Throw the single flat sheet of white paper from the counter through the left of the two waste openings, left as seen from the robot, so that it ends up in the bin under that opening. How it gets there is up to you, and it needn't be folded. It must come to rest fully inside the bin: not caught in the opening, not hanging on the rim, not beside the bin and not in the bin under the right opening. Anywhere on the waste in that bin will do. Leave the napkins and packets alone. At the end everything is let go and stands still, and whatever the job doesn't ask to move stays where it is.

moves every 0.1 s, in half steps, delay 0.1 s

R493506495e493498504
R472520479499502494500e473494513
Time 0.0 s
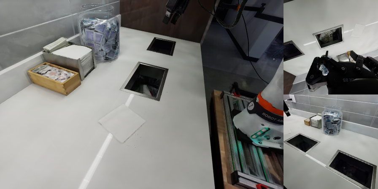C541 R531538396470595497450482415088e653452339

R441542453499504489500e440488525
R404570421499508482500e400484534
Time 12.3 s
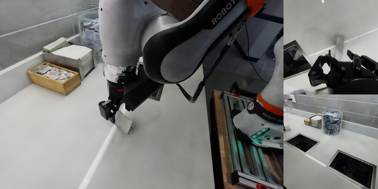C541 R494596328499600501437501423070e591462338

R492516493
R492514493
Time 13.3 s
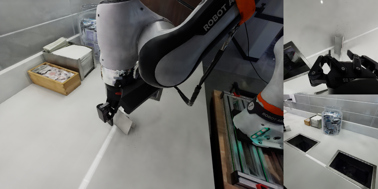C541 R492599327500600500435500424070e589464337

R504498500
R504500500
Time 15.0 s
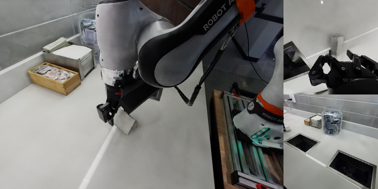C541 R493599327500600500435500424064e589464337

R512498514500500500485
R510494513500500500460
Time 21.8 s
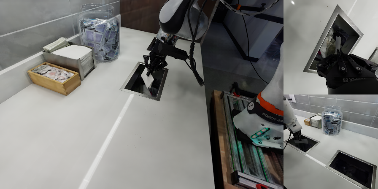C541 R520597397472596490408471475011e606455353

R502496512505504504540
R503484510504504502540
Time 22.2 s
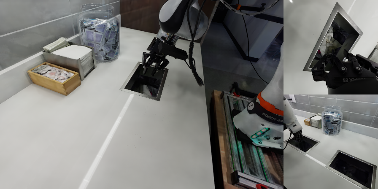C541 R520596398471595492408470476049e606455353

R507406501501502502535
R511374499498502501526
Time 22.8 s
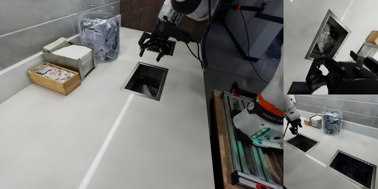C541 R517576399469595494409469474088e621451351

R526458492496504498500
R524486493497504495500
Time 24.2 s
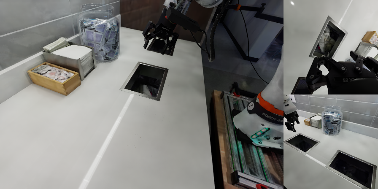C541 R521568398470595492408469476088e630450349

hold
hold
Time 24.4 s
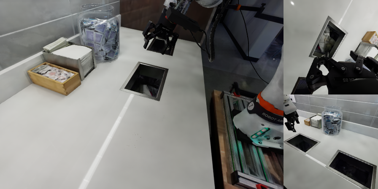C541 R521568398470595492408469476088e630450349

hold
hold
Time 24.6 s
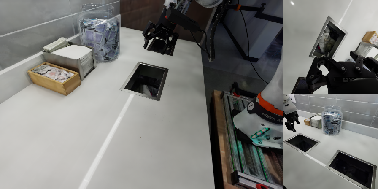C541 R521568398470595492408469476088e630450349

hold
hold
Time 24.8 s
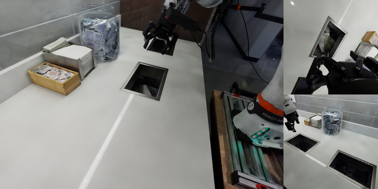C541 R521568398470595492408469476088e630450349

hold
hold
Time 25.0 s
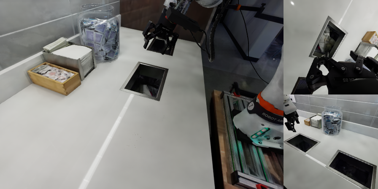C541 R521568398470595492408469476088e630450349

hold
hold
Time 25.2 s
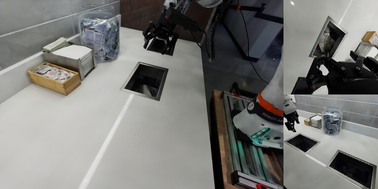C541 R521568398470595492408469476088e630450349

hold
hold
hold
hold
R497498502
R497498502
done
